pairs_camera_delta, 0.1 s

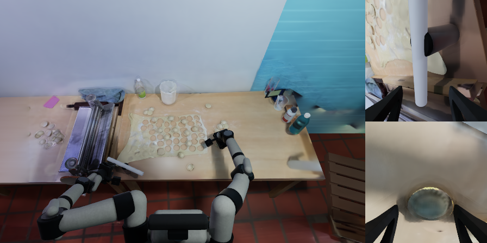R 259 154 1401, 10 53 84, -35 -77 53, 65. L -405 274 1182, 27 -10 96, -31 93 19, 54. Camera 1270, 0 -55 -84

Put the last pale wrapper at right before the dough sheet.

R: position x=-2 y=+1 z=+6 rotation rx=+0.6 ry=-0.4 rz=+0.2 grip=+1 | L: position x=+0 y=+0 z=+0 grip=+2
